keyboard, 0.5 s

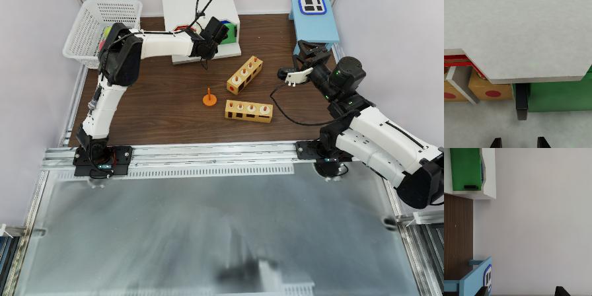R 242 514 549, -44 0 90, 0 -100 1, 50. L -85 655 753, -17 52 84, 98 3 18, 26. Camera 746, 0 92 39, 100 0 0

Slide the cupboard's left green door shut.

-
